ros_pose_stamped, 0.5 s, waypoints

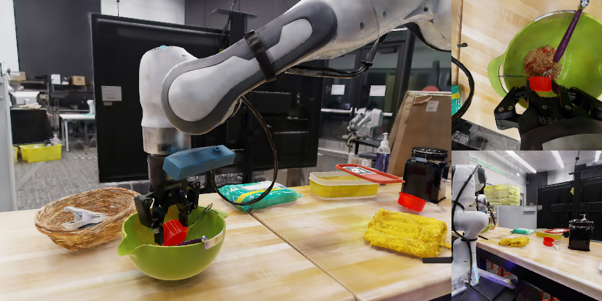R 474 372 51, 1 -6 -100, -21 98 -7, 57. Camera -31 618 318, 79 -58 -17, -59 -81 3
pose: {position: {x: 0.4737, y: 0.3717, z: 0.0507}, orientation: {x: -0.107, y: 0.994, z: -0.033, w: 0.003}}
gripper: {position: 0.0575}

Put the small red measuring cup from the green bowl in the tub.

pose: {position: {x: 0.4751, y: 0.3544, z: 0.1517}, orientation: {x: -0.105, y: 0.994, z: -0.034, w: 0.010}}
gripper: {position: 0.0173}
